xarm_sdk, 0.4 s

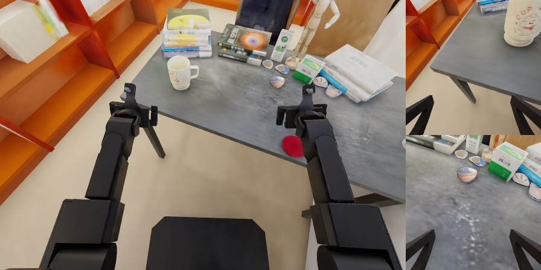R 614 -284 77, 84 -11 -53, -3 -99 15, 97. L 606 264 73, 84 6 -54, -1 -99 -13, 99. Base. Camera 215 27 584, 49 1 -87, 3 -100 0
right.set_servo_cartesian([614.0, -284.0, 76.8, 163.7, -56.5, 11.8])
right.set_gripper_position(822)
left.set_servo_cartesian([606.4, 263.5, 72.6, -166.5, -56.3, -11.7])
left.set_gripper_position(841)
base.move(0.0, 0.0, 0.0)

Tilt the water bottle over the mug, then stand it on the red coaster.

right.set_servo_cartesian([613.9, -284.0, 76.8, 163.7, -56.5, 11.8])
left.set_servo_cartesian([606.5, 263.5, 72.7, -166.5, -56.4, -11.8])
base.move(19.3, 0.7, 0.8)
